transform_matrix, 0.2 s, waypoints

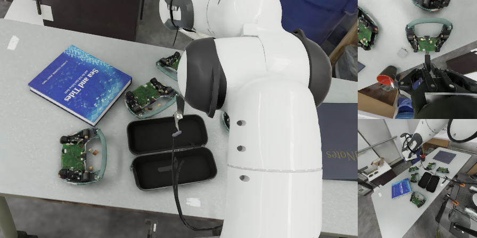R 804 -118 125, 19 -17 -97, 65 76 -1, 18. Camera 10 199 888, 52 -23 -82, -13 -97 18
matrix: -0.739 0.646 0.192 0.804 0.622 0.764 -0.172 -0.118 -0.258 -0.008 -0.966 0.125; gripper: 0.018

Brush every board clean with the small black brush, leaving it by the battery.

matrix: -0.657 0.734 0.172 0.801 0.711 0.679 -0.181 -0.113 -0.249 0.004 -0.968 0.111; gripper: 0.000
